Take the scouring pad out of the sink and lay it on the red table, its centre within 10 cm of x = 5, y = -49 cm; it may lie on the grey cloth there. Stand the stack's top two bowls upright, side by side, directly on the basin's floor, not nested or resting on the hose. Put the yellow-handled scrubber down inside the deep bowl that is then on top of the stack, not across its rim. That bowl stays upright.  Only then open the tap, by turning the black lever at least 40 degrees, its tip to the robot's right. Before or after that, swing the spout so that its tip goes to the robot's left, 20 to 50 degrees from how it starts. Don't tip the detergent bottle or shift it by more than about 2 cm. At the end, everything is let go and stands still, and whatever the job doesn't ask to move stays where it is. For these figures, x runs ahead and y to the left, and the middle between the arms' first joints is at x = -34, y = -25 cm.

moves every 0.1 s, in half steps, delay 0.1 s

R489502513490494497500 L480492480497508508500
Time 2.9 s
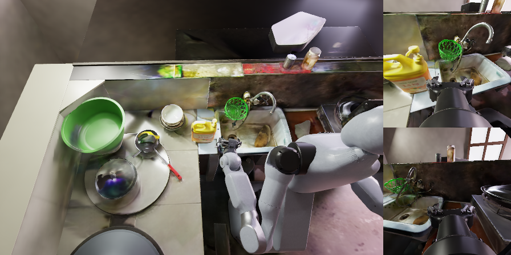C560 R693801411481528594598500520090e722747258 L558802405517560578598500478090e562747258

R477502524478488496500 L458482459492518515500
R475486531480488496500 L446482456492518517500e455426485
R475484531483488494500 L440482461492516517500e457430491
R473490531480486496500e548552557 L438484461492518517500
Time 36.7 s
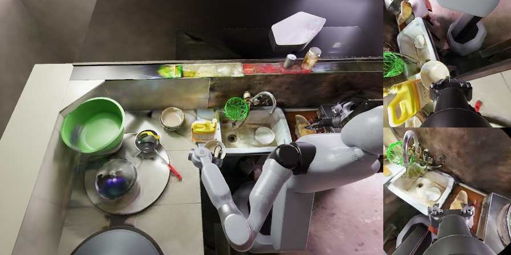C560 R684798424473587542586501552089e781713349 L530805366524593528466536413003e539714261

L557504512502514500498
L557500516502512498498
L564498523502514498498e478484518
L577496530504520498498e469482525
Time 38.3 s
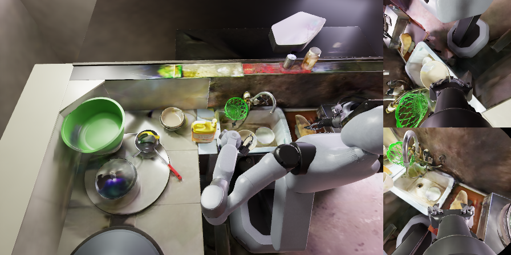C560 R684798424473587542586501552089e781713349 L573807388533591525434541437003e515712288

L535516530502512498498
L531520533504512498498
L533528546504514498498
L540532555504518500498
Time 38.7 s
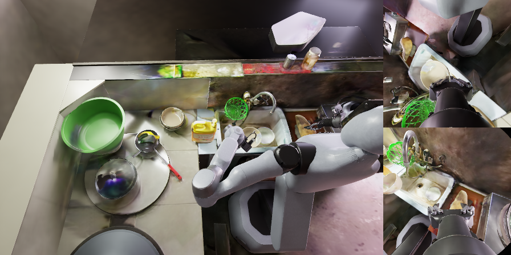C560 R684798424473587542586501552089e781713349 L580811397537590524429544445003e508712305

L524524535502512500498
L525524533502512500498
L530532543504514500498
L535536554504518500498
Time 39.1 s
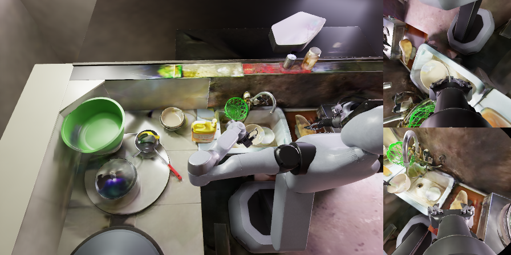C560 R684798424473587542586501552089e781713349 L586816406538589523423545454003e504710324

L521528532502512500498
L507540529500508504498
L505556533497510506498
L504562537497510508498
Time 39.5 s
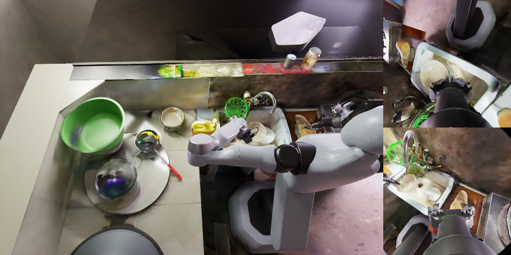C560 R684798424473587542586501552089e781713349 L590824413539590521419544461003e505709343

L487566527493502511498
L474570515490498515498
L473564509491496513498
L472562503491496513498
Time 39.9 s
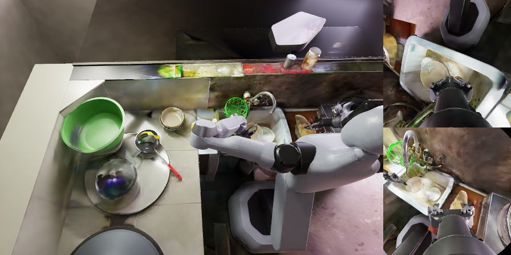C560 R684798424473587542586501552089e781713349 L587836418531594516415535460003e509709360

L468566503491496513498
L468562503491496513498
L474554501493496511498
L482544500493498507498e523502545
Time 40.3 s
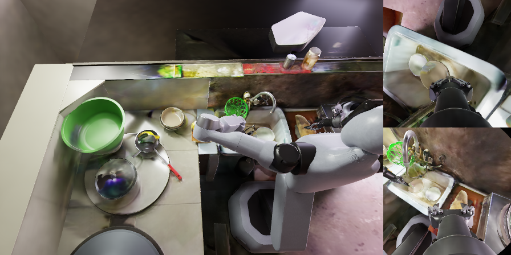C560 R684798424473587542586501552089e781713349 L581847420522597512414526456003e513711369

L486538497495498506498e522498543
L486530501497500506498
L490520499
L496516498
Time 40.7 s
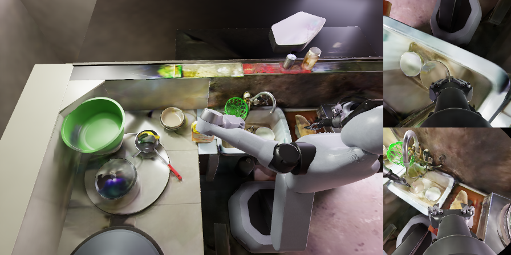C560 R684798424473587542586501552089e781713349 L579852420519598510413522455003e516712375

L500518496
L500518496e514496522
L498516498e514492524
L496514500
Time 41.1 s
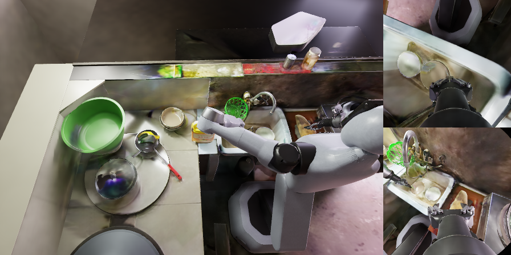C560 R684798424473587542586501552089e781713349 L579856419520598510413522455003e517712378

L496514500
L498512498
L498508496498498500526
L500504496500498500526e507496509
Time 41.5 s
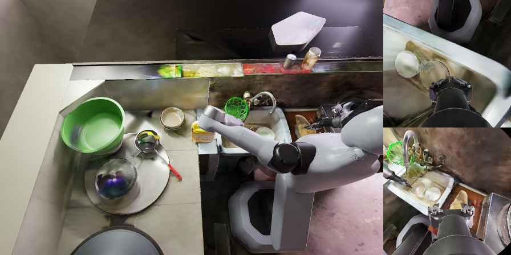C560 R684798424473587542586501552089e781713349 L579857420519598510413522455007e519712380

L500504498500500500521e505494509
L499504494498502500507
L497504494
L498502498
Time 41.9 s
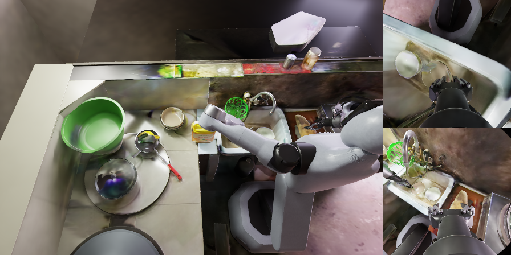C560 R684798424473587542586501552089e781713349 L579858420520598509413522455028e519712381

hold
hold
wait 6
R472492503504500502500 L494476497
R443482506508500505500 L489450493
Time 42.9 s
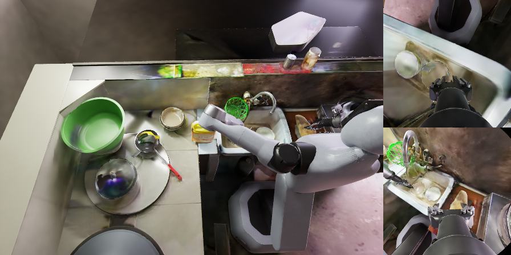C560 R683798424473586543586501551089e781713350 L579857419520598509413522455028e519711380

R439482502506498505500 L491450493
R447486502506498503500 L492446485
R445484506508500503500 L489438475500498500500
R437482503506498505500 L487432472
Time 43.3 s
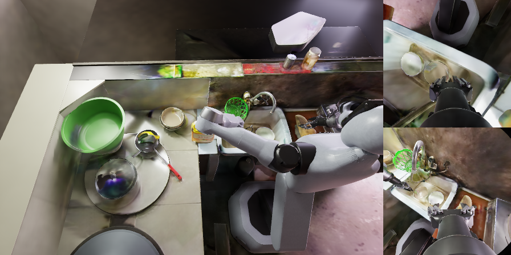C560 R671794426471583548586500551089e778716362 L576845417519598509414521454028e514706371

R462490502 L496458481
R467492509506500503495 L486460482502500500500
R458490514508502503495e474502556 L473452471
R443488510508500503500e465504567 L469442467
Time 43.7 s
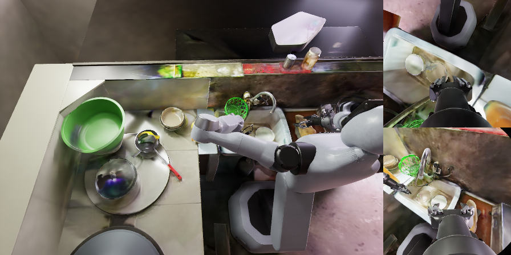C560 R661792427469580551586501551086e773718371 L572836412519598510414521454028e508704357

R465492508 L482460478
R463494512506498505470 L474466481508490503500
R454492521511500507470 L457466473512482505500
R452494519511500507478 L461466468512480501500
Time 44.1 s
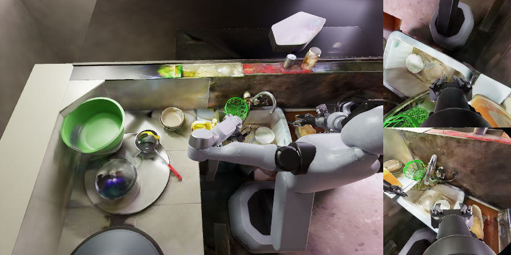C560 R652790430466576556586500552060e768719381 L564828407516598515416521449028e505708335

R454498517509500507466 L459468472512480499500
R455500521510502505471 L450466475514478501500
R454500521510500505479 L442468474514476503500
R470502513506500505494 L466478482510486501500
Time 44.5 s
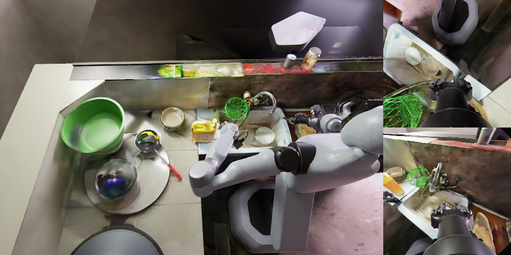C560 R642788434463570561585500552028e761724389 L555822401512596525424525439028e509720306

R474500513506500505472e480526516 L460480482510486503500
R464496516508500505473 L446476478512482503500
R454494519510500505483 L435474471512478503500
R470498515506502503500 L456482483508486503500
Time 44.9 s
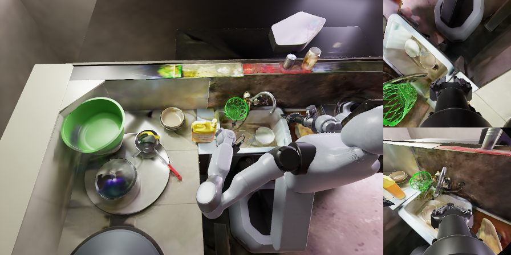C560 R635787437460565565585500552000e756728394 L545818396507594533432529433028e517725288

R477498512 L453482487508486503500
R473492511 L441476486512482503500
R466486515 L428474480512478505500
R478488514e481512512 L451482487508486503500
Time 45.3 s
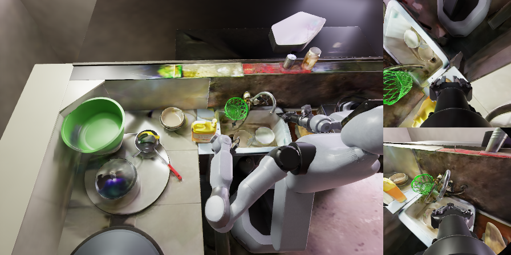C560 R629787438460565565586500552000e750730399 L534814393501592540439532427028e525726276

R479488510e481512510 L449482491506490505500
R473488505 L435480489504488504500
R467484505 L423476490503484506500
R479486508 L444482494504488504500
